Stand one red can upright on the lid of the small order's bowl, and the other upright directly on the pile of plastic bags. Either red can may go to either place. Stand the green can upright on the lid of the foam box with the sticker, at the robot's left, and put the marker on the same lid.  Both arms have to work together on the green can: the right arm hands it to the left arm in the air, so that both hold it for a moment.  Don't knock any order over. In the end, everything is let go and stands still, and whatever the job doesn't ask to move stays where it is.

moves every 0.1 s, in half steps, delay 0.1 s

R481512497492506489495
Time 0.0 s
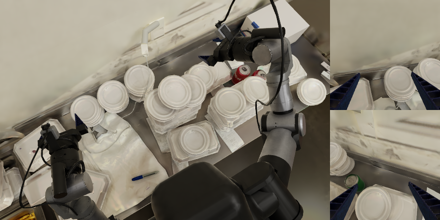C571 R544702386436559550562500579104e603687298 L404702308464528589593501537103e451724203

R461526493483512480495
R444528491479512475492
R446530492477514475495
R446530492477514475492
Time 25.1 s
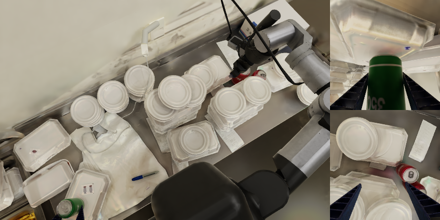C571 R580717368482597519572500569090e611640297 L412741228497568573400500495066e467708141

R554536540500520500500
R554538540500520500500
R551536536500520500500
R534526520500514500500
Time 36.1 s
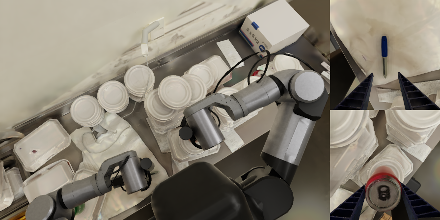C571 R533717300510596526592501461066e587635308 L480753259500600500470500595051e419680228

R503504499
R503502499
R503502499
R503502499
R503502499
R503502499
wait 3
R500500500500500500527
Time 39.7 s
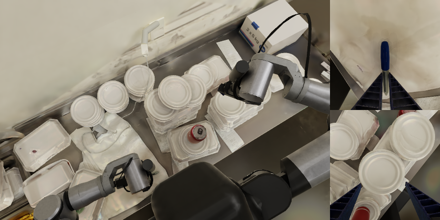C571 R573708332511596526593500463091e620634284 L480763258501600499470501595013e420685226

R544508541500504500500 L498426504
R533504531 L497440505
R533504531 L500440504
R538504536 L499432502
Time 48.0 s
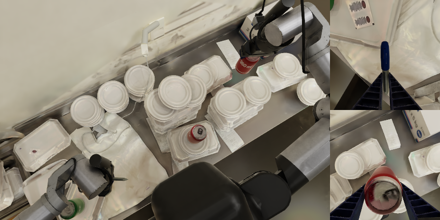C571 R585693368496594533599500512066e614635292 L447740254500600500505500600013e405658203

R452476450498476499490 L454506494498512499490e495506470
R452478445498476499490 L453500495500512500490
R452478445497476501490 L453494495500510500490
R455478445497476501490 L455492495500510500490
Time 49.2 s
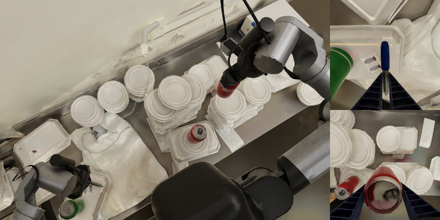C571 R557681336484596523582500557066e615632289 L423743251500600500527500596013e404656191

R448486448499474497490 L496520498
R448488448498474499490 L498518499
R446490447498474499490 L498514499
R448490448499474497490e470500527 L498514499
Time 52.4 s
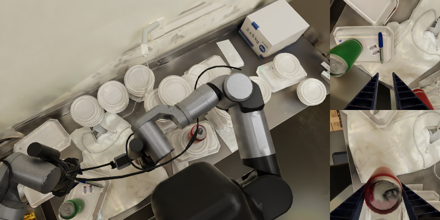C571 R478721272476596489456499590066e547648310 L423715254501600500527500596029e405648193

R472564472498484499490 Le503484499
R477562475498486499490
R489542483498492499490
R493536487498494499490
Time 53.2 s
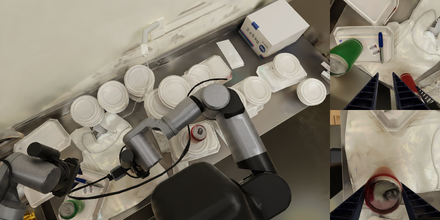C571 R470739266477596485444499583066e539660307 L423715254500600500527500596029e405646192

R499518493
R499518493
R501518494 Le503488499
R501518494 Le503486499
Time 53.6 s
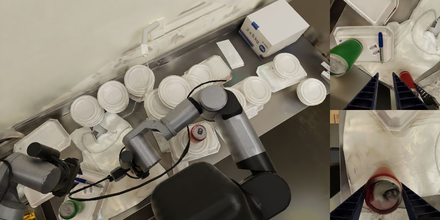C571 R470742266478596485443500582066e538662306 L423715254501600500527500596029e405646192

R499518493
R501516494
R501510494
R501506494e501514498
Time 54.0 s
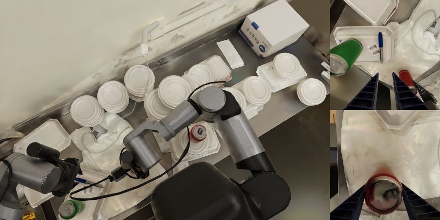C571 R470745266478596485443500582066e538663306 L423715254500600500527500596029e406645192

R501504494
R501502494
R499500493
R501500494
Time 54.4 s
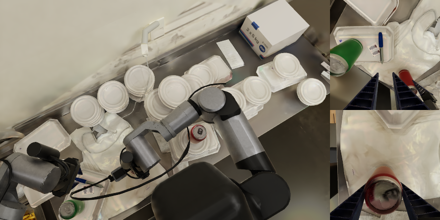C571 R470746266478596485443500582066e538665306 L423715254500600500527500596029e406645192

R500500496
hold
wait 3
R501500498500498500527
R500500500500498500527
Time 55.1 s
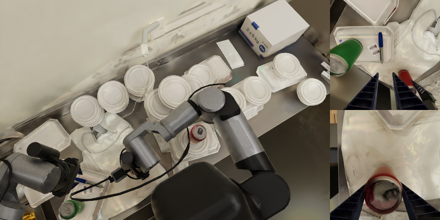C571 R470745265478596484443500582069e538665306 L423715254500600500527500596029e406644192

R502502501500500500519
hold
hold
hold
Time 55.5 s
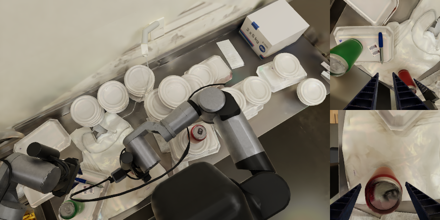C571 R470745265478596484442500582091e538664306 L423715254500600500527500596029e406644192

hold
R498472504
R497444505
R492418507
R494412508
R491408509
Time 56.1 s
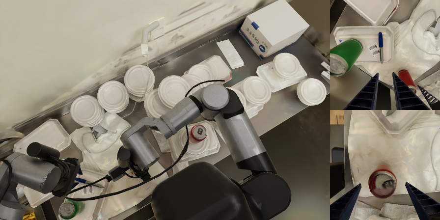C571 R470734266478596484443501582091e538659306 L423715254500600500527500596029e406644192

R490410511
R492446507
R495480504e498502499
Re500510500
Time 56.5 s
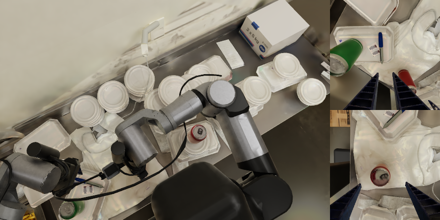C571 R468721267477596484443500582091e538652306 L423715254500600500527500596029e406644192

hold
hold
hold
hold
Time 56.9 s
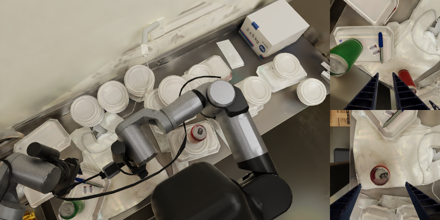C571 R469721267478596484443500582091e538653306 L423715254500600500527500596029e406644192

hold
hold
hold
hold
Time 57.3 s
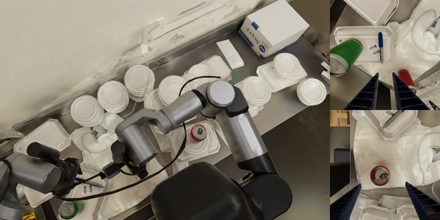C571 R468721267477596484443500582091e538653306 L423715254500600500527500596029e406644192

hold
hold
hold
hold
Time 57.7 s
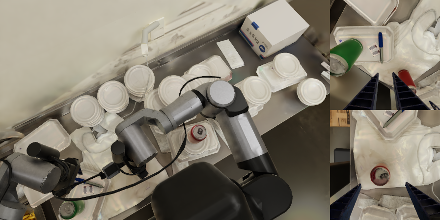C571 R468721267478596484443500582091e538653306 L423715254500600500527500596029e406644192

hold
hold
hold
hold
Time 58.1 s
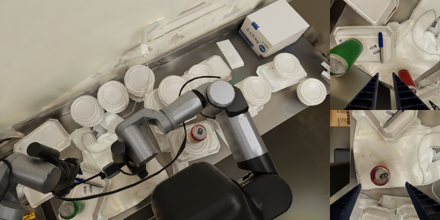C571 R468721267478596484443500582091e538653306 L423715254500600500527500596029e406644192

done
